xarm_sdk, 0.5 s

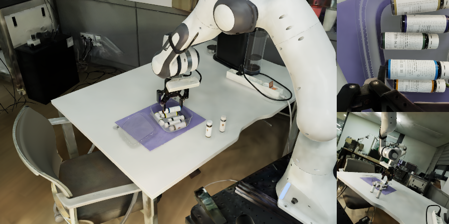R 634 52 61, -1 1 -100, 19 98 1, 77. Camera -307 679 836, 69 -44 -58, -54 -84 0
arm.set_servo_cartesian([633.7, 52.3, 60.9, 179.4, -0.9, 168.9])
arm.set_gripper_position(747)

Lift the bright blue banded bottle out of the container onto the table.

arm.set_servo_cartesian([615.1, -11.2, 119.9, 179.8, 0.1, 173.0])
arm.set_gripper_position(580)
